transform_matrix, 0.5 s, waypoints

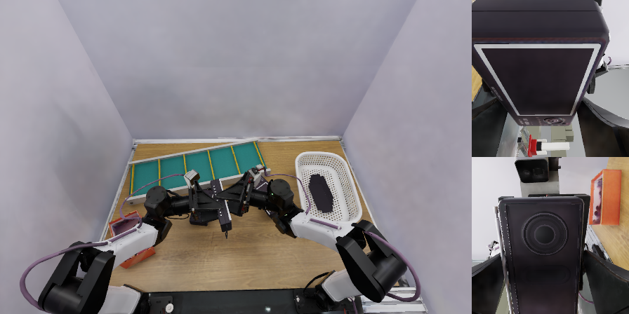R 271 24 242, 33 94 0, 6 -2 -100, 86. L 239 31 241, 13 -99 2, -6 1 100, 76. Camera -66 -8 887, 62 -3 -78, -5 -100 -1
right matrix: 0.942 0.055 0.332 0.271 -0.331 -0.018 0.943 0.024 0.058 -0.998 0.001 0.242; gripper: 0.086
left matrix: 0.990 -0.062 0.128 0.239 0.129 0.011 -0.992 0.031 0.061 0.998 0.019 0.241; gripper: 0.076

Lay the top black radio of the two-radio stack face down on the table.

right matrix: 0.942 0.055 0.332 0.271 -0.331 -0.026 0.943 0.024 0.060 -0.998 -0.006 0.242; gripper: 0.062
left matrix: 0.990 -0.062 0.128 0.239 0.129 0.011 -0.992 0.031 0.060 0.998 0.019 0.241; gripper: 0.060
